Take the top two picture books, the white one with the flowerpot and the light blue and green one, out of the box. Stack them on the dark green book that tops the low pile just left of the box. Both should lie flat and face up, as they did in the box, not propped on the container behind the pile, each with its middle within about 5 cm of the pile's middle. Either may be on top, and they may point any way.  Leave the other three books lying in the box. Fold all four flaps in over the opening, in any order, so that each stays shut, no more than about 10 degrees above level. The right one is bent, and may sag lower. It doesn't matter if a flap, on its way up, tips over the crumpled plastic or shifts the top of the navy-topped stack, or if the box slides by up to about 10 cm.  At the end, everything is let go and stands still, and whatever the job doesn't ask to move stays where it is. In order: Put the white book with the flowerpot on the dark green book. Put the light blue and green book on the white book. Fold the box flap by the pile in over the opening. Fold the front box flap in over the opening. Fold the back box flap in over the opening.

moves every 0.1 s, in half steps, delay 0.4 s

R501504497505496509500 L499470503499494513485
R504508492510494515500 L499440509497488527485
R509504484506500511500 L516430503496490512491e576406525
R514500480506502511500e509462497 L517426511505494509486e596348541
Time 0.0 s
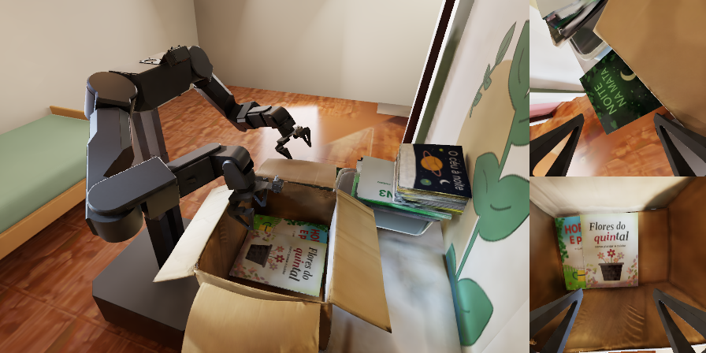C533 R495636407529595490467500405099e424589368 L538647513554581480425536444099e480630591

R510504486511496517500e513454495 L493442505502490529486
R513502472506496517500 L502434493507490523483
R507514474510498522500 L503438473499486526493e569372479
R505520479511496524500 L492472456501488532490e560404456
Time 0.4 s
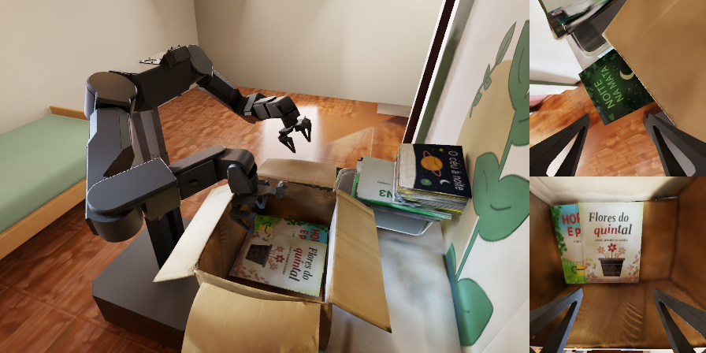C533 R495638407520598498472504404099e424588368 L537639513541589480425520437080e489619593

R509518479510498522500e526464505 L502484454504486528495
R514512486511496519500e533456507 L502488442499484532491
R515508477505494519500 L497490435499486532494e543456431
R510514481510496522500 L503486439499484530490e537456433
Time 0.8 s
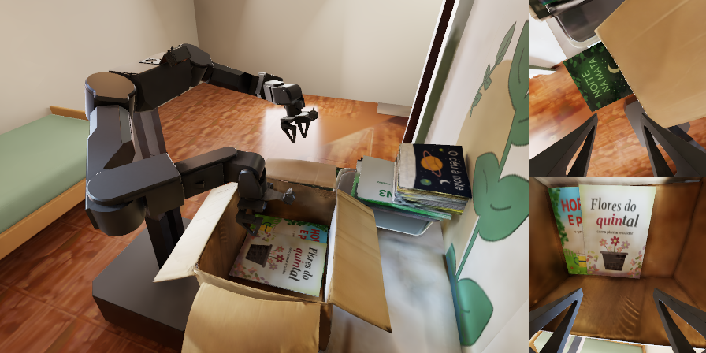C533 R496639405506600507477508403099e426582368 L534629510520596482428501430059e503594592

R510520486511496524500 L506482440499484530494
R511520485512496521500e538476516 L503486439499484532491
R511518485511498517500e539470518 L500488436497482533495
R513516472502500512500 L502484437499482530491
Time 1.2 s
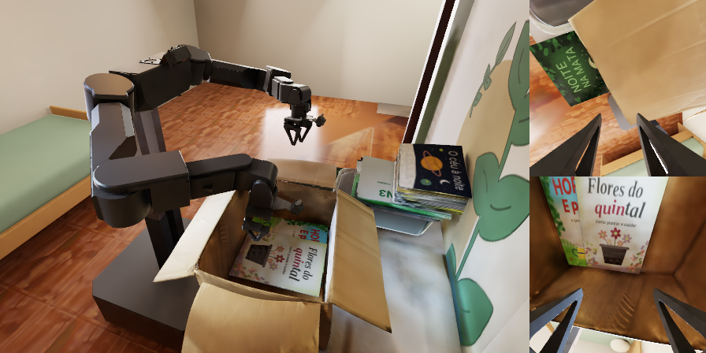C533 R497641403488598517481514403099e432576370 L531627498494598482440482422046e512584580

R512518481508502510500 L502484437497484533494e517476438
R508526486509502507500 L502486437497484533491
R507532489508504504500e519490512 L507484438499482530494
R505534490506506498500e514484508 L498488430501484525491
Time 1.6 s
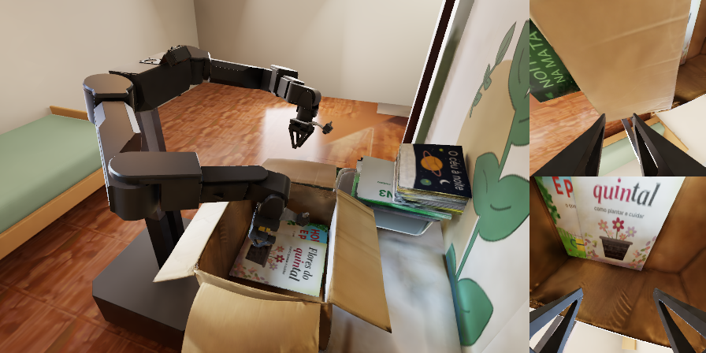C533 R498644402476594524483520404099e437574372 L529625487475594479453469417037e516580569

R505530479498506494500 L497490424504486518494
R508512488502506493500 L498488448502492510500
R503516490502506495500 L497498452505494502493e504466447
R503524490503508490500e497494499 L495504446511492500494e502458435
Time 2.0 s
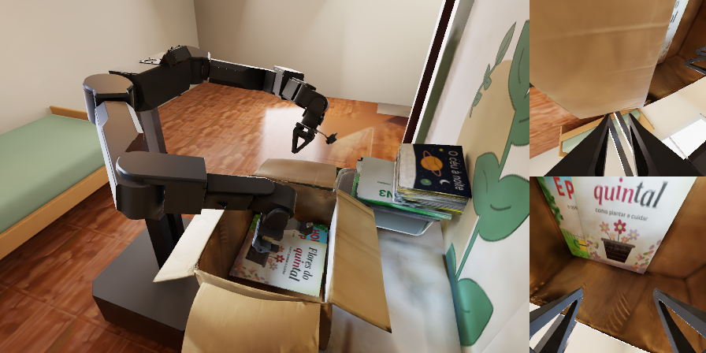C533 R499648401473591532481528406099e439574374 L526624475455586475471459413025e519578557

R500524489504508492500e497492497 L498500443512496493500
R491522476499506496500 L485500431510500492495
R502514478501510491500 L484510435515498490495
R501520480503510490500 L487510430517498487500e482464400
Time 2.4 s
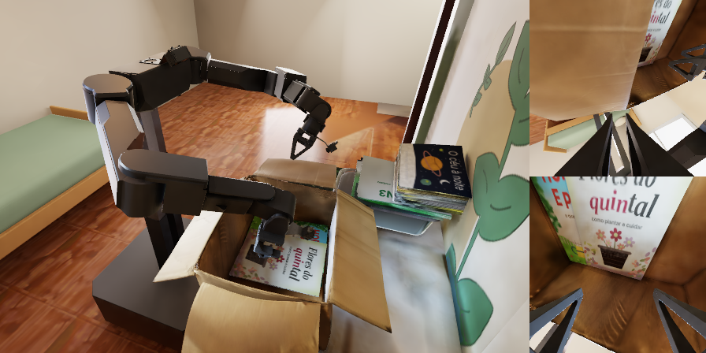C533 R501651400480592534481530407099e440573374 L524624464450582474480460411016e520576545

R497516486502506495500 L489500448510502492500e486466433
R498518488502508495500 L497504456512500487500
R504518488503510490500 L501520452515496484500
R501520487505508492500 L488524440515500484500
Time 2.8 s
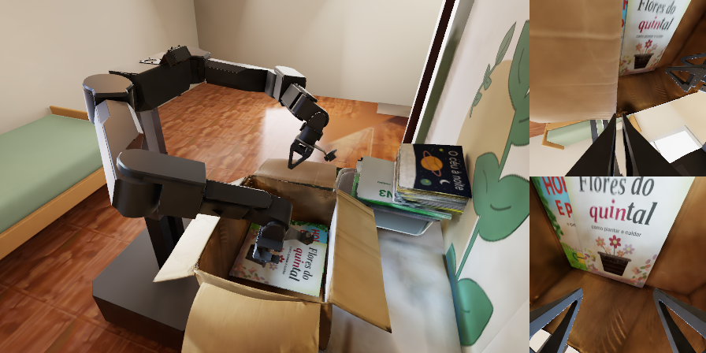C533 R502655399487592536480533408099e439573373 L520626452454587482480470407008e518572531

R498524484505510492500 L482534445511504479492
R504524482504512488500 L497548463511500472492
R501518485503510490500 L502546482510498481500
R498518484504508492500 L497560491507502485500
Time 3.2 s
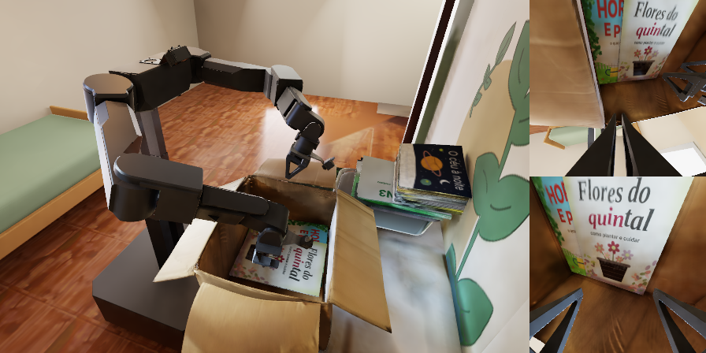C533 R502658398493592538479536409099e437576372 L516630441462592492476482405008e514569515

R503518486505508490500 L498572494505502479500
R500522483504510492500 L494574500506502481500
R498524484504510492500e476530494 L485576499504504483500
R502520482503510490500e476532494 L485570495500504483500
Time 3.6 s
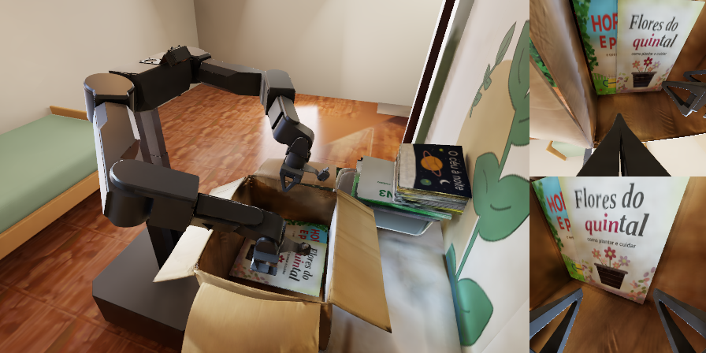C533 R504662397501591541478540411099e435579372 L516638436479598497473491404000e510572505

R503520484503510490500 L482568496500504487500
R498512484502508495500 L481544494500504494500
R499504485 L484532491499504496500
R499502485 L492530490497504493500
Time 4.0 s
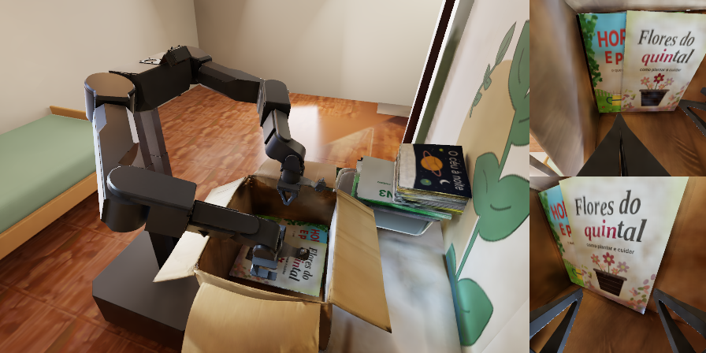C533 R504665396508590543476544413099e433582371 L518651436493600500474498404000e508579503

R498502488 L490534495496502495500
R498502490 L486534497497502499500
R498502490 L489522493
R497502491 L495512491497502497500
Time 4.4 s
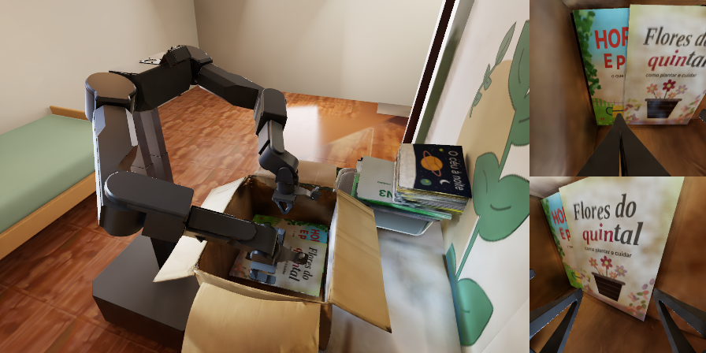C533 R505667396512589544476546414099e431585371 L517660437501600500473500404000e507586502

R498502494 L497512491
Re493510498 L491516493497500499500
Re494512500 L493516492
L493514492
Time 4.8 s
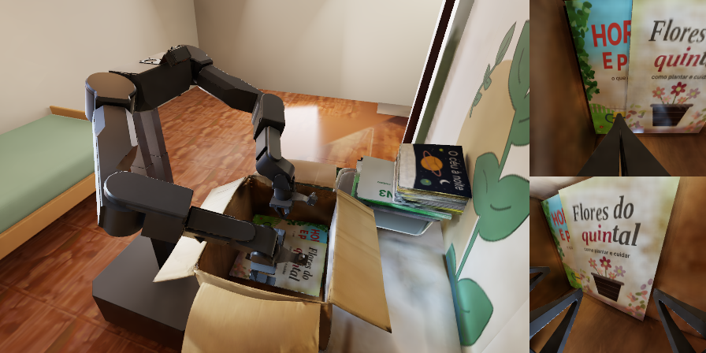C533 R505667395512589544475546415099e431585371 L517666437504600500472501404000e506591503

L497506493
L500502494
L499500492
L499500492
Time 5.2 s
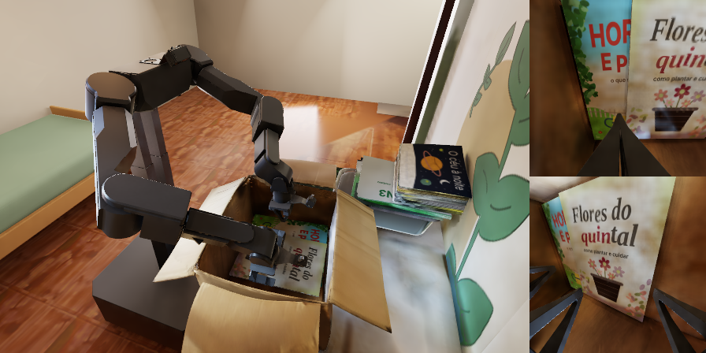C533 R505668394514589544474546415099e430586370 L516669437506600499472501404000e505593503

L499500492
L500500494
L499500496
hold
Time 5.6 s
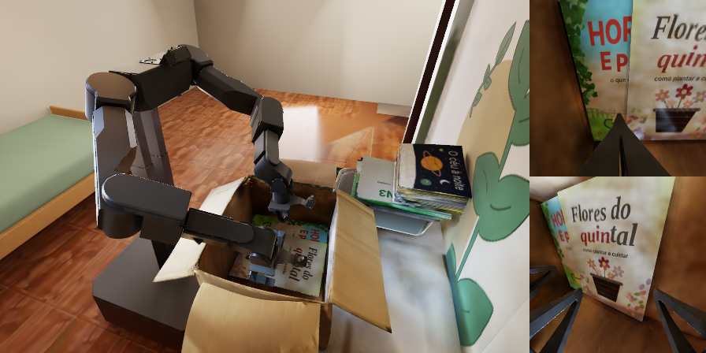C533 R505668394513589544474546415099e430586370 L516669437506600499472501404000e505594502

hold
R498516501 L498528494497502499500
R497530499 L498556490496502500500
R498540494 L493560498
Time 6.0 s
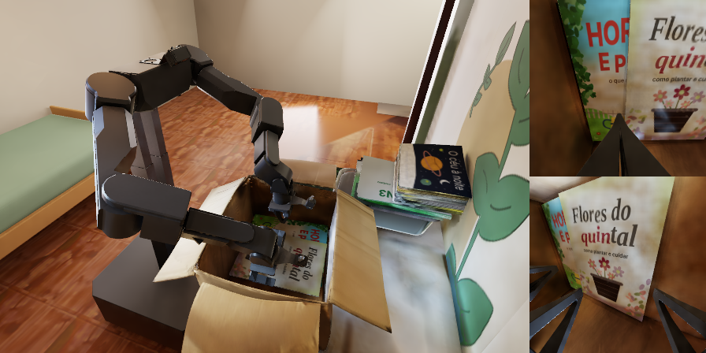C533 R505667394513589544474546415099e430587370 L516669436506600498472500404000e505594502

R501542497498498501500 L497544503
R505542502 L507522502
R501542504 L507516502
R502530512503500501500 L501512502
R504514522 L499508503
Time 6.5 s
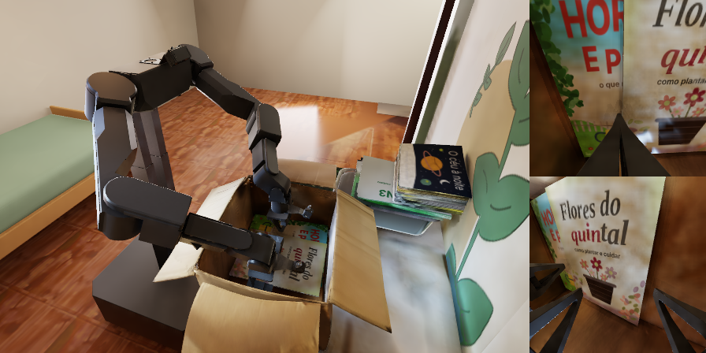C533 R504672393513589544474546415099e430589371 L514678435505600496470498405000e502600501

R510502533504498499500 L499506503
R513500540506498498500 L499506503
R510484533509496497489 L499506503
R504466522514494497489 L499506503
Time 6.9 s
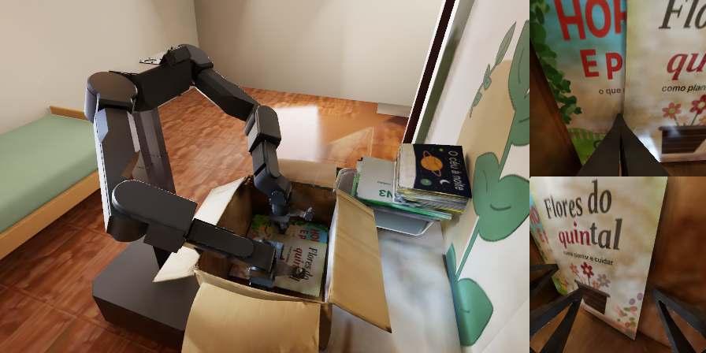C533 R504678393513589544475546415099e432592373 L516680435506600496471498404000e501601501

R501450504513498495477 L499506503
R505438496516500492483 L499506503
R508422505522498490466e468492484 L499506503
R514414514524498489477e469498486 L499506503
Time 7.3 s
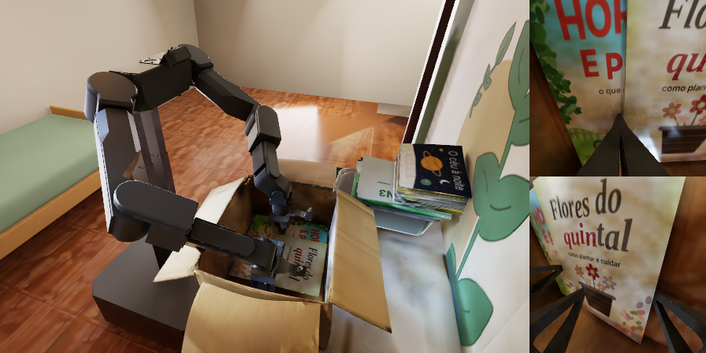C533 R504677396513587548475549417087e431592372 L516680435506600496471498404000e501601500

R518418532527498486468 L499506503
R511434547526496490483 L499506503
R511444552523496493475 L499506503
R513448553519496493486e489518500 L499506503
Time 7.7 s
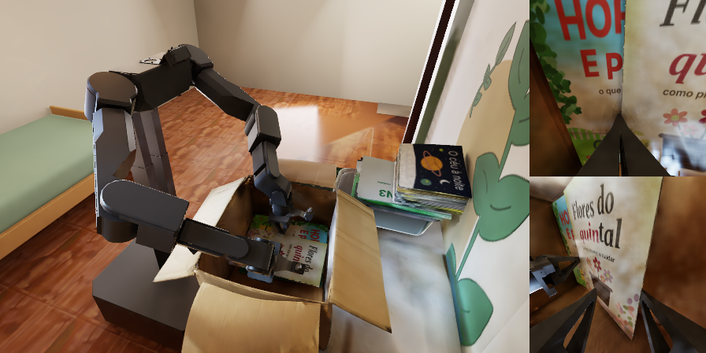C533 R504666394516581556475558423051e427590370 L516680435506600496471498404000e501601500

R508468533511498494482e490518502 L499506503
R504486522507498495492 L499506503
R500498511 L499506503
R500500511 L499506503
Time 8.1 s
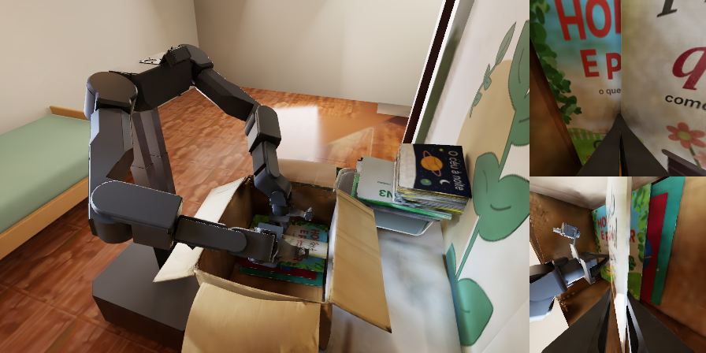C533 R507654401520570569479571433013e424590369 L516680435506600496471498404000e501601500

R500500511 L499506503
R500500511 L498476501
R499498509 L498446501
R501500508 L499418496
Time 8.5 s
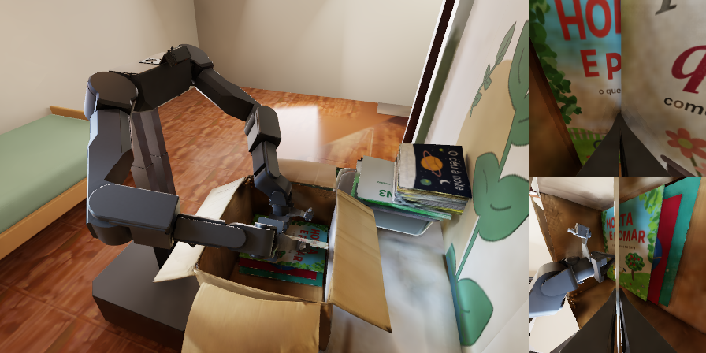C533 R507651402521568571481574435003e423592369 L516680435506600496471498404000e501600500

R497474493e486506497 L509386490495504498500
R493446481e478496491 L509374495495502498500
R497418480506500493498 L506370498487504499500e536442538
R499402479510500492498 L502370499479506501500e539452552
R502390471509502490498 L502376510472506506500
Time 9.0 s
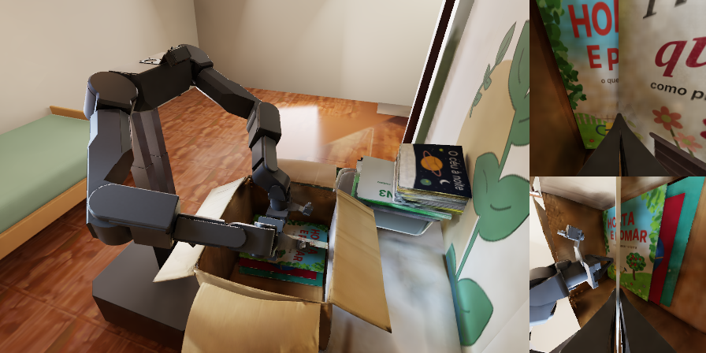C533 R507650403520567571480574436003e422592369 L514672435505600498472499404000e503596501

R505386474508502488498 L504374516468506506500
R502392482509500490498 L507380525462506506500
R501396485510500492498e482488492 L509392535460508506500
R502406495509502490498e483500496 L517416556462506508514
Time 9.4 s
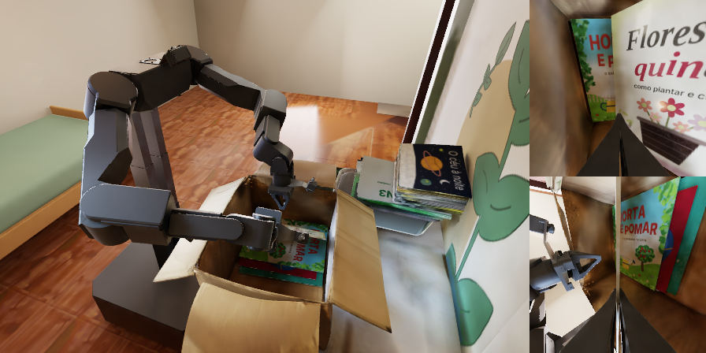C533 R505636402519562576481578441003e419590367 L515647435502599487472488405000e511587511

R505416507512502487498 L521436567462506508509
R498446522511498489498 L521464573467506508515
R498464524509500490498 L524478576470504507507
R500470523508500493498e493524505 L521482567477502507505
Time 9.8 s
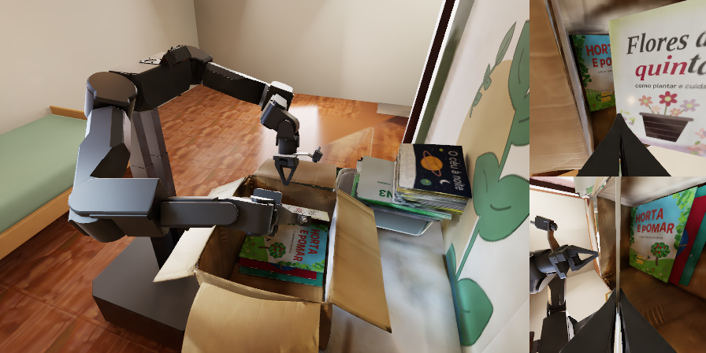C533 R505620401519556580484583446003e417587366 L518629439498594465471466411000e516585526

R500478528508500493498e496536506 L521482567477502507510
R505480541511500489498 L523480566474504505510e474544591
R504482552511498489498 L525484567476502505506e471544588
R503484548509498490498 L528486569474500505510
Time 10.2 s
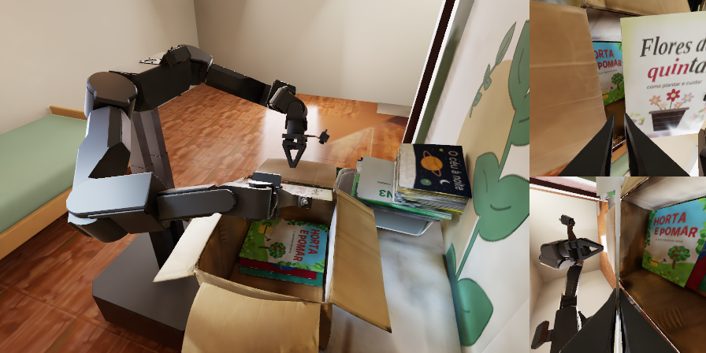C533 R505611405522549584488587452003e416588366 L523623452492583446471446421014e517593549

R502484546511498489498e504550518 L524480570474504505509
R502486546512498491498e508558521 L530482570478500504506
R506484555513498489498 L530486570477498507510
R504482556511498489498 L532486569473500508510
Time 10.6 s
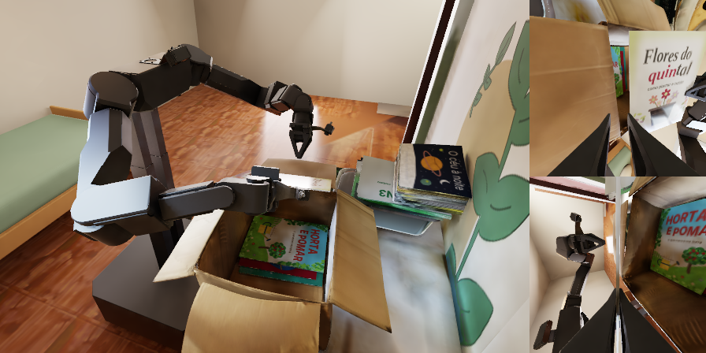C533 R506609413524543587492590458003e415594367 L528620463486572432473431433025e512601565

R503480542509500490498e508546522 L535492564479498508506
R502482551511498489498e512562532 L536492563478496508509
R505486564517498487498 L529484562469500509509e459540532
R502482570516498486498 L529492562467498510509e456550525
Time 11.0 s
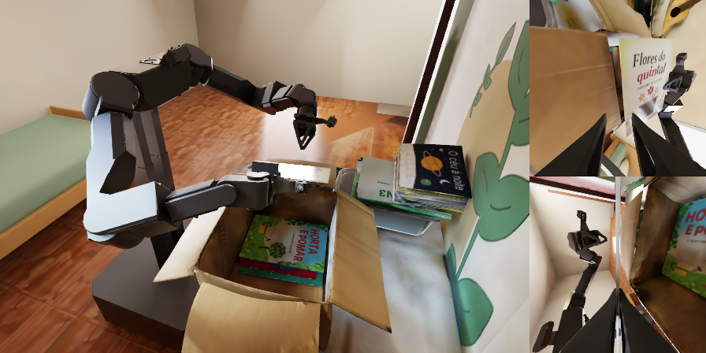C533 R506609423525536590495593464003e417603371 L532616474481557420473419449037e506606578

R502482557515500488498 L526494548470496511500
R500484540509500490498e513554540 L516494530479500508500
R502486533508498493498e514556544 L509490518482500504500
R504480533512500491498 L504490511483500506500e483532489
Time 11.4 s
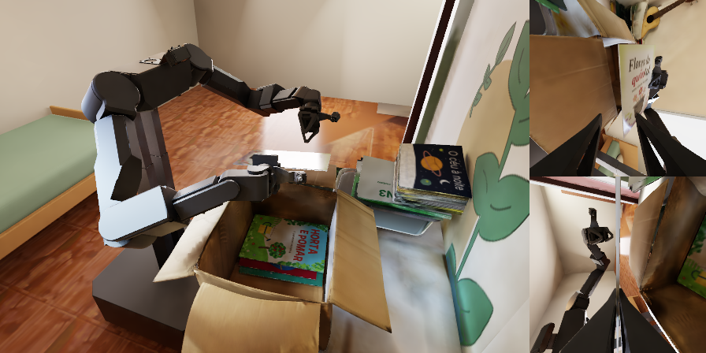C533 R507608434527527593501596472003e419612376 L537614485477539411477409466048e499612586

R501486525508500493498 L500496506487502505500e483536483
R500488513504502492498 L503494501486500503500
R502490512504500494498e508530527 L501492504490500502500
R503490514504500494498e509532531 L503494507493500503500
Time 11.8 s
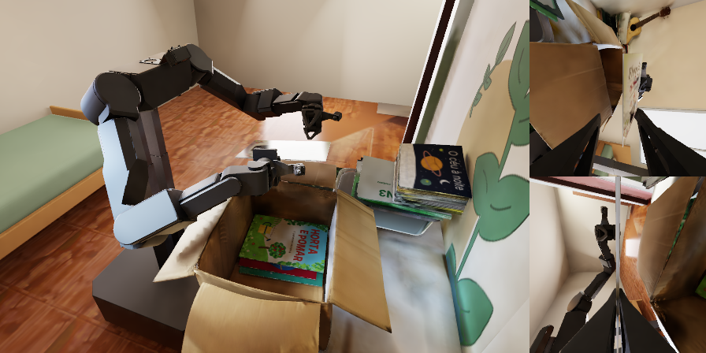C533 R508607443527519594505598478003e421621383 L540613491475524406482404481051e494617588

R505484513507502495498 L500494504494502502500
R499490503 L499492503481502505506e484532480
R502490493 L495486504467504508506e473550467
R501492491 L494490502460502513506
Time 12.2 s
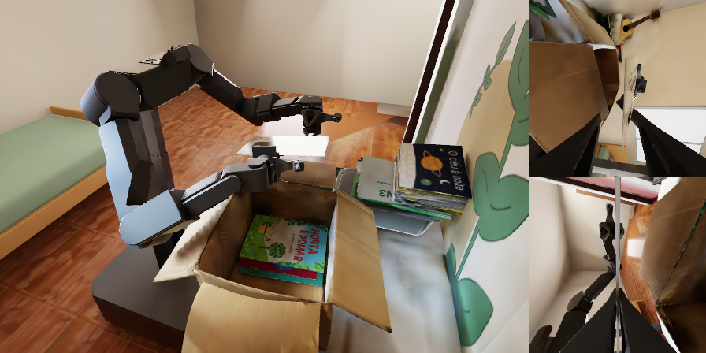C533 R508606446527517595508598481003e423625386 L540613492475516405484402488051e492623585

R503492490e501508508 L498494505464502511500
R501492491e501508508 L503494507481502505500
R501494497 L505498502494500502500e494512485
R499498503 L503492501e499506492
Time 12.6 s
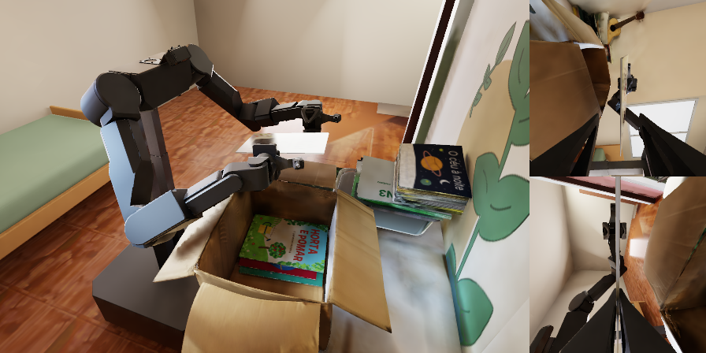C533 R508606449527515595508598482003e424627388 L539611493472499404487401504056e489628582

L500490500
L498494501
L498494501
L498496501
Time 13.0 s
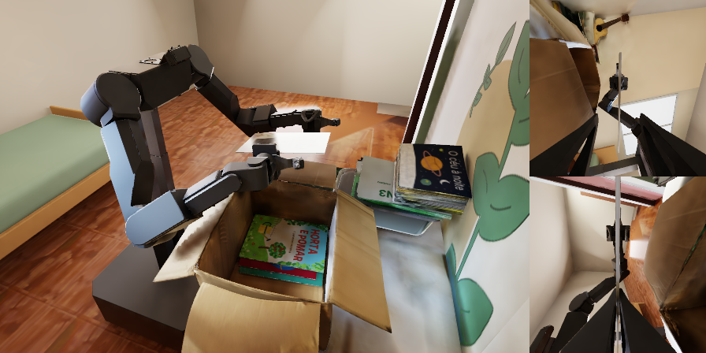C533 R508605447528515595509598482003e424628389 L539611493472487405491402517058e486633578

L498496501
L498496501
hold
hold
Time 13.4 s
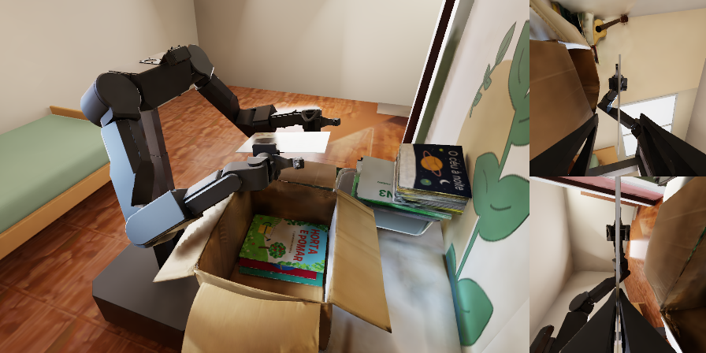C533 R508605447528514595509598483003e424628389 L539610493472486405491402517058e485634577

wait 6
L494494479500500500492
L488490457501500502492
L480488441500502500484
L476486434499504498490e504518447
L476484434499506498484e505516445
L478476436496504500491
